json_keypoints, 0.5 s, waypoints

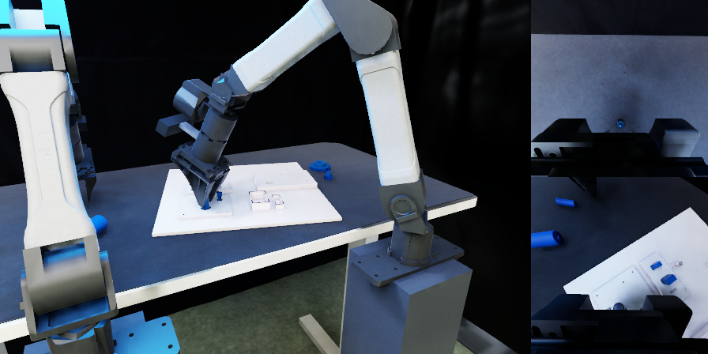R 314 13 38, 37 31 -87, 64 -77 0, 27. L 484 264 21, 50 1 -87, 3 -100 0, 38. Camera -364 195 344, 85 -40 -35, -43 -90 -1
{"right": {"points": [269.5, -24.2, 142.5, 299.5, 30.8, 37.5, 329.2, -5.0, 37.6]}, "left": {"points": [424.0, 262.2, 125.1, 484.4, 235.1, 20.9, 482.9, 292.7, 21.0]}}

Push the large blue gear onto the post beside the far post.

{"right": {"points": [270.1, -22.8, 148.2, 300.2, 33.0, 43.6, 330.2, -3.6, 43.4]}, "left": {"points": [407.8, 261.2, 155.0, 468.3, 233.5, 50.9, 466.9, 292.0, 51.0]}}
